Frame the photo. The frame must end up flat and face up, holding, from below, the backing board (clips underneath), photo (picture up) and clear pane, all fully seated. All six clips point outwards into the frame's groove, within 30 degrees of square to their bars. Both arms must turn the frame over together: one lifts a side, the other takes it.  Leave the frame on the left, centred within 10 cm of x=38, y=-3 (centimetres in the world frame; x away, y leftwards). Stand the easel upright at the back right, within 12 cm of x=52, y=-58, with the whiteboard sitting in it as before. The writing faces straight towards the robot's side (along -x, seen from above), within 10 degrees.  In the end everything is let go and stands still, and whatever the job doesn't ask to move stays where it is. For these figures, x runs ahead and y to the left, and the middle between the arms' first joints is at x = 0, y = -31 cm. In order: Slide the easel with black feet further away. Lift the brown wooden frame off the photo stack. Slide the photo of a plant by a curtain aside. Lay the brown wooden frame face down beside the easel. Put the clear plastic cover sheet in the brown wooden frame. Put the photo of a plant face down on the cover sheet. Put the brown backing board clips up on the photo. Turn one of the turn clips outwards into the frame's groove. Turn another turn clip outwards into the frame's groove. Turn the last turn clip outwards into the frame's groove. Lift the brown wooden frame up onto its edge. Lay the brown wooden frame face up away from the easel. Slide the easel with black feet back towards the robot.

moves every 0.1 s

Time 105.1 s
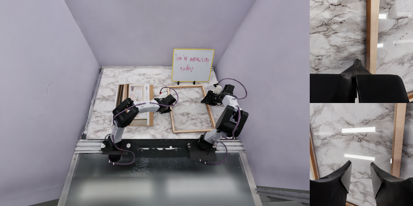C560 R595721380464575556590543502038 L526734369524583550595470503000

R464496498492502496487 L484445533509500495500
R467496497493504495490 L484447532509501495500
R469495499494505494500 L483451530509503496500
R461494500494505492500 L477452534509503497500
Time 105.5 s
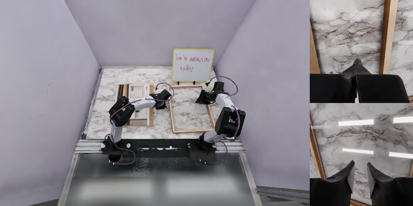C560 R584722380467581549592538500026 L517731375520585549597476504000

R467493500496503494500 L484452531509502496500
R469493502497505493500 L482453532509502497500
R470493503497506492500 L481455530509503497500
R462493504497506491500 L475454535509503498500
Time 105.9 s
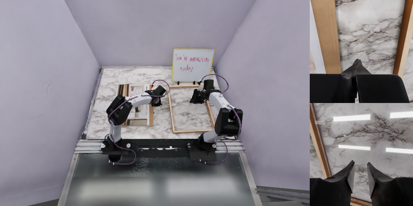C560 R572721380472585545595532500026 L507732379515588546598482503000

R468494502498504493500 L483453534510502496500
R471498502498506493500 L482451535510502496500
R472503501497507492500 L483450536511503496500
R463503502497506491500 L477449540510503497500
